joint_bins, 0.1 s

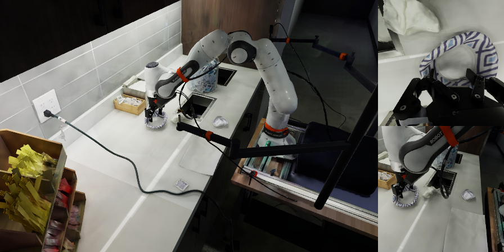R joints 19 32 -2 -100 -2 134 25, 643 197 21, 3 -3 -100, 11 99 -2, 80. Camera -102 1189 928, 37 -70 -62, -88 -48 2

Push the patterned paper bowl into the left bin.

124 127 127 126 129 128 123 233
